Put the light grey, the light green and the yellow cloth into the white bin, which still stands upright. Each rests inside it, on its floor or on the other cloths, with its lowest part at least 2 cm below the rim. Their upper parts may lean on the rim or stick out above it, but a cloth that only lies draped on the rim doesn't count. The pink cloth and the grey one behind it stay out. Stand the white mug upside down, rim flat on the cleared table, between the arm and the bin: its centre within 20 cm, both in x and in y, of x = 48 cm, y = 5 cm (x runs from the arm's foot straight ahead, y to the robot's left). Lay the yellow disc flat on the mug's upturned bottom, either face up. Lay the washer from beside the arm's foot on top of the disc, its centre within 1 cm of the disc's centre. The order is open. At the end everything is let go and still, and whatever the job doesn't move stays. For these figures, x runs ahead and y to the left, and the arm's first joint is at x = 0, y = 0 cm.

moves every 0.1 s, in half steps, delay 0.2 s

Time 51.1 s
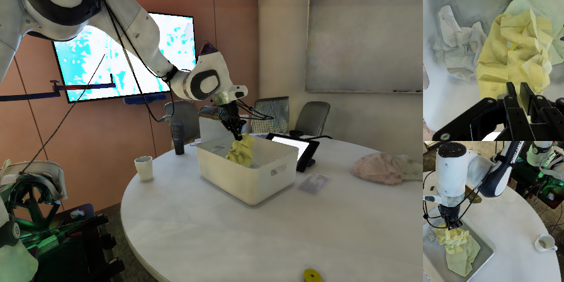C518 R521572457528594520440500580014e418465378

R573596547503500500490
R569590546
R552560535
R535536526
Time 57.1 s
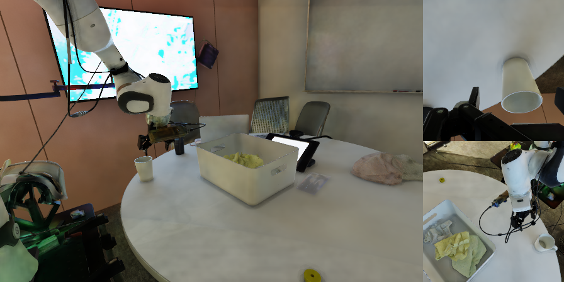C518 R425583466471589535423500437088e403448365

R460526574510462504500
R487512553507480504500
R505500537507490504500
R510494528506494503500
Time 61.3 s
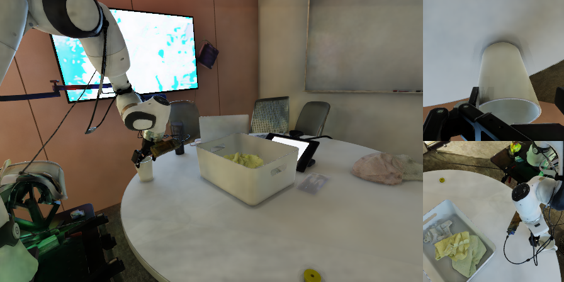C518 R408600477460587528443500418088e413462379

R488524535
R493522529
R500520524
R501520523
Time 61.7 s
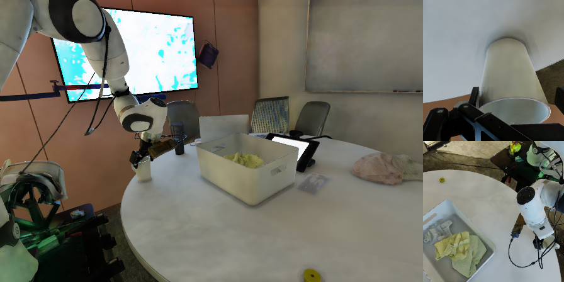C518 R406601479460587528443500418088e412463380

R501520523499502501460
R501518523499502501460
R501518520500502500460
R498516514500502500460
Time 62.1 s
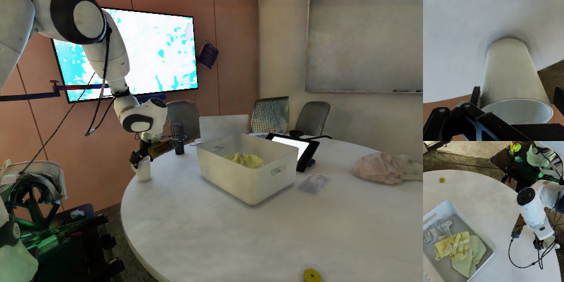C518 R406601481460587528443500418079e413464381

R499514507500502500460
R499514507500502500460
R500514506
R499514504
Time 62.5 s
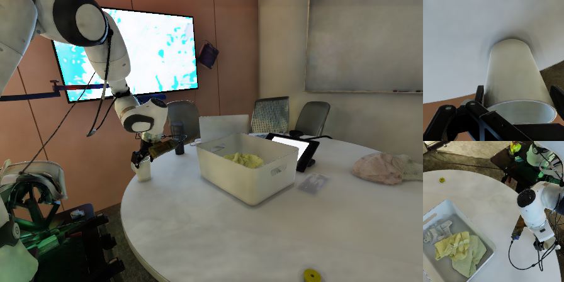C518 R406601482460587529443500418079e413464382

R500514503
R499514501
R499514501
R500514500
R500514500
R500514500
R500514500
R500514500
R500514500
R500514500
R501484499
R503454497
R525444469500510500490
R548434441500518500490
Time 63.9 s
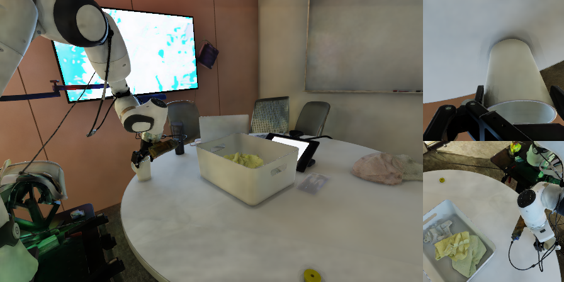C518 R406601482460587529442500418079e413464381

R575434401500528500490
R590440369500536500490
R595448352501538499490
R593456345503536497490
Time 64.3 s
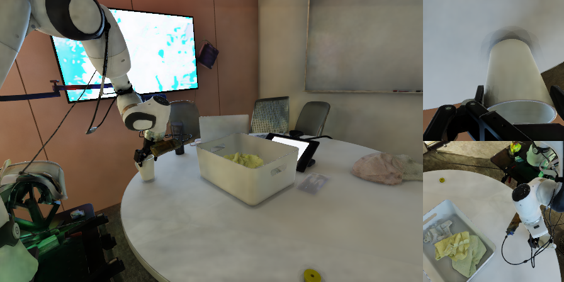C518 R416598475463587533433499426079e413460376

R589460346503536497490
R586460349503536497490
R583462357503534494490
R582462364503534494490
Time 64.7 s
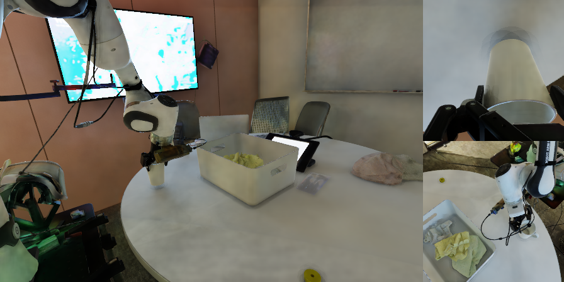C518 R434596452470587540417497444078e413453363

R568464381503530494490
R558466396503526494490
R538482421503518494490
R522494442503512494490
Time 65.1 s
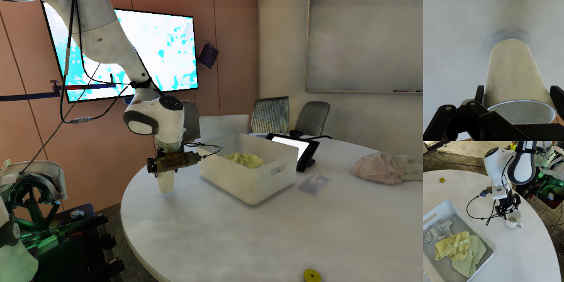C518 R445595437477587544410498457078e413449357

R508508464504506496490
R500518479
R498518487
R500514492
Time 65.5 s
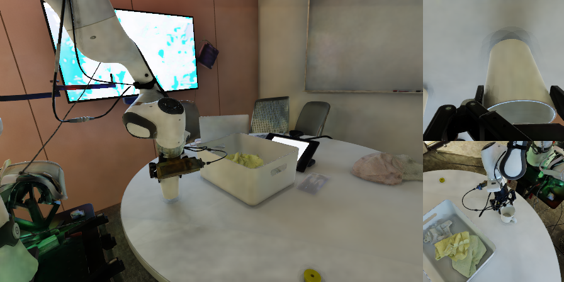C518 R448598431480587545408498462078e413449355

R501508496
R506502500
R506498503505500497490
R506502503
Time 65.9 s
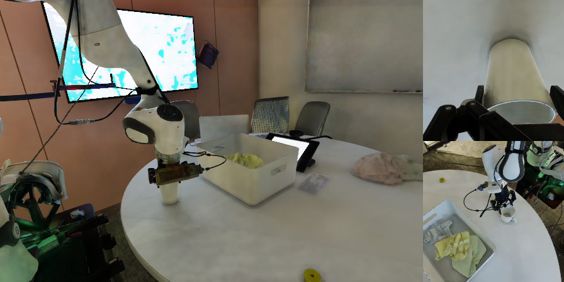C518 R447601430480587544408498461078e416451355

R506502503
R504502501
R504502501
hold
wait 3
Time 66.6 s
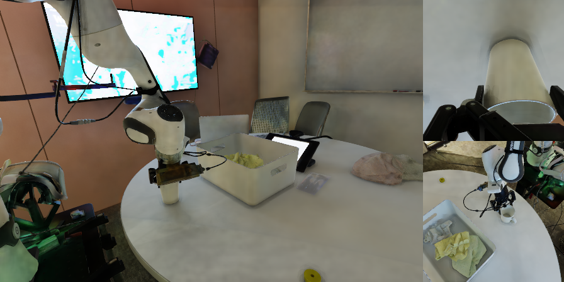C518 R448601430480587545408499461078e416451356

hold
hold
hold
hold
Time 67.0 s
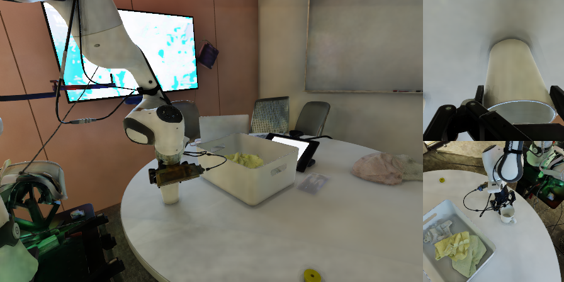C518 R448601430480587546408499461078e416451355

hold
R501500499499500499514
R500498500499502499510
R500498500499502499510
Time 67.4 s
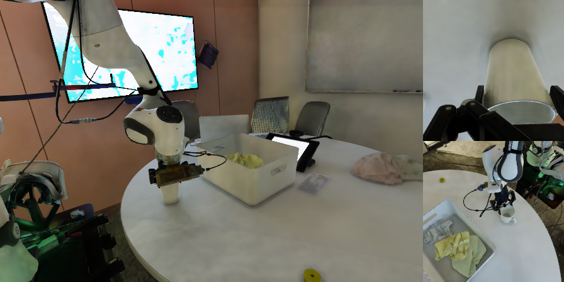C518 R448601430480587546408499461078e416451355

R499498499500502500505
R502472489
R509446478
R512420468499496499500
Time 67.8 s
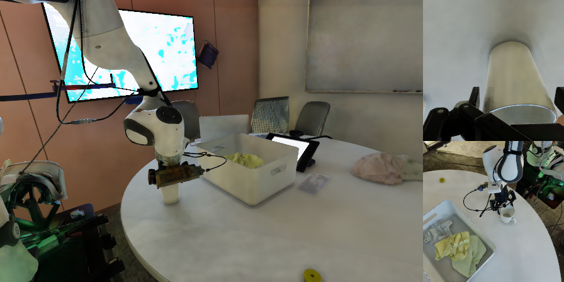C518 R449602430481587546407500462088e416451355

R509402460496490499500
R496398462484472494500
R484400467471458487500
R471422485453464477500
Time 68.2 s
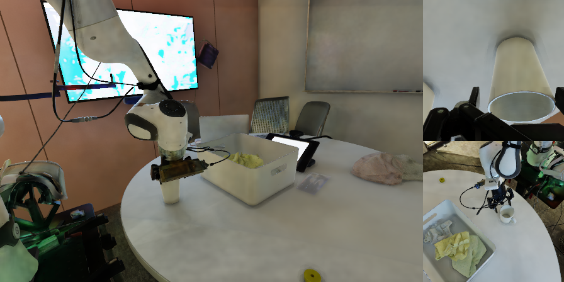C518 R453593428480588543411502455088e410447353

R462442501440478468500
R457462512437490465500
R465476509450498469500
R476482508448504465500
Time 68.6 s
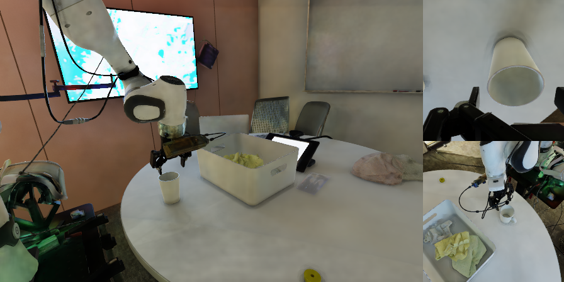C518 R450586430487597520419501442088e402444354

R488488505444506461500
R492490509435508455500
R491496522431508451500
R493500529431508449500
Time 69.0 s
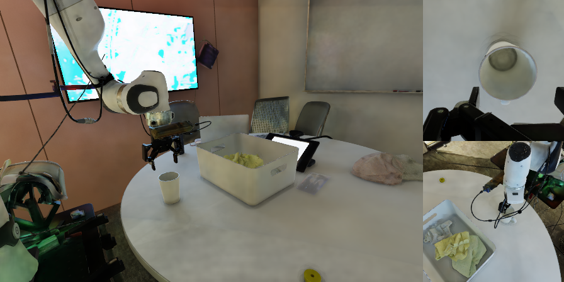C518 R445585433504600494420500440088e399444360

R499506531433508448500
R505510531436508448500
R516516525451508456500
R522522520461506463500
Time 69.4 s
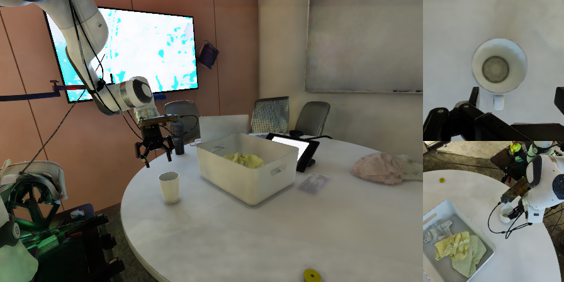C518 R439586438525589462420497440088e400451372

R532512510476506473500
R536498502485506478500
R535482497492506482500
R532472494493504483500
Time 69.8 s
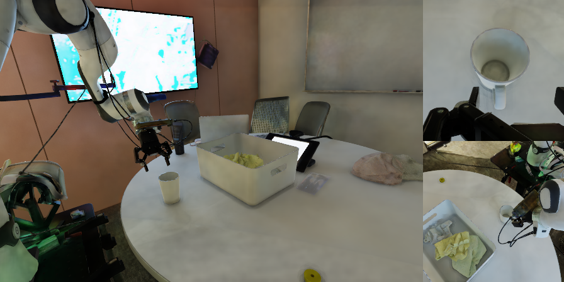C518 R438592441532580449419495442088e402459384

R528468493496504483500
R524470492496502483500
R517476493498502487500
R508482494497500492500
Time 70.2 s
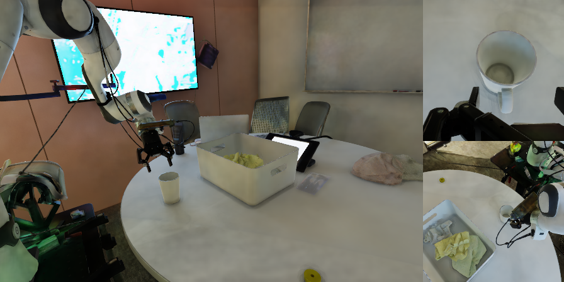C518 R441591441535578448418498443088e402461385

R504486496
R501490496
R501494496
R501498496
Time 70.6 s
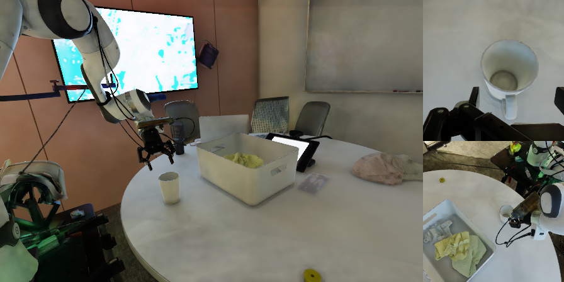C518 R441589441537576447418500443088e402461385

R500500494
R498502496
R497502495
R497502495
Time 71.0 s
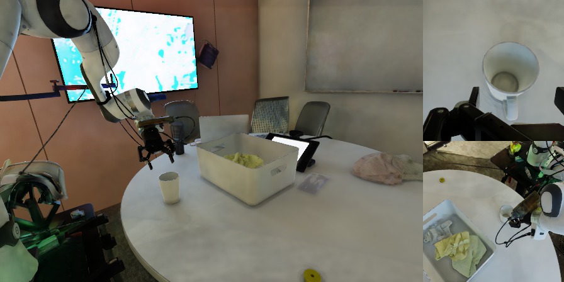C518 R442588441537576447418500443088e401460385

R497502497
hold
hold
hold
R503522497
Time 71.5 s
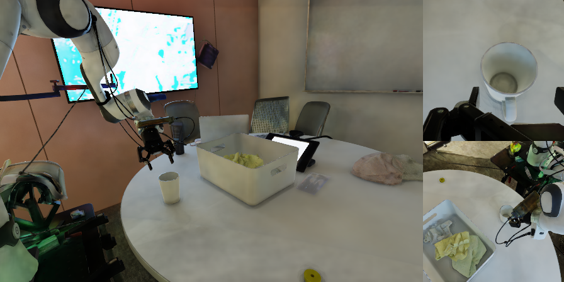C518 R441589440537576446418500443088e401461385

R505544494501496501500
R513562488501494501500
R519574485503494500500
R524570479
R527562476
R530550473
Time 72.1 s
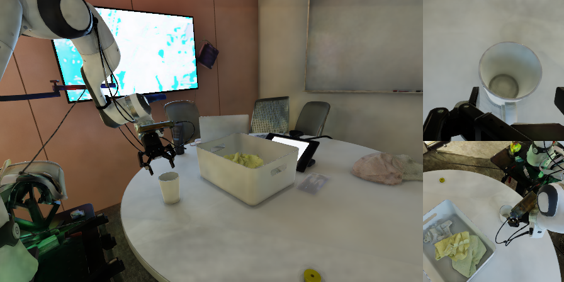C518 R444596436539575447420500440088e403461385

R530542473
R526534477
R520530483
R512524492
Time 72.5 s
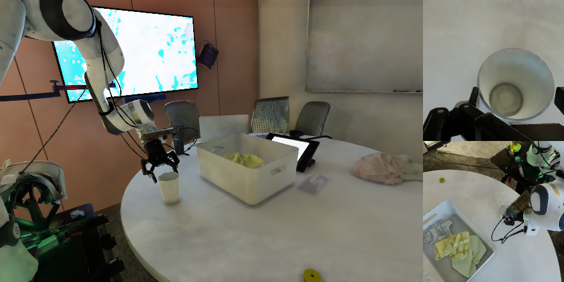C518 R448600431539575447420499440088e404462385

R506520500
R503516505
R502516507
R503514505503500500460
